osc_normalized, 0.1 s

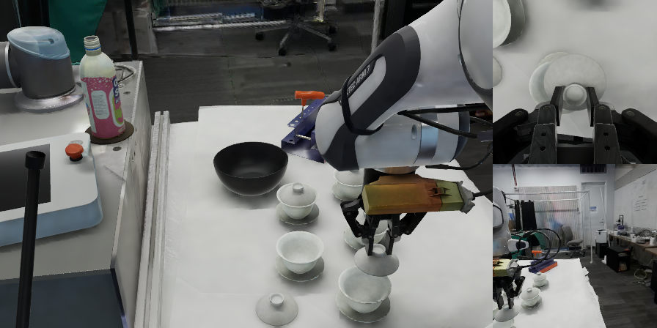R 423 41 122, -3 1 -100, 10 -99 -1, 25. Camera -253 203 732, 83 6 -55, 5 -100 -4

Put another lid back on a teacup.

[-0.011, 0.016, -0.021, -0.004, -0.003, 0.000, 1.00]
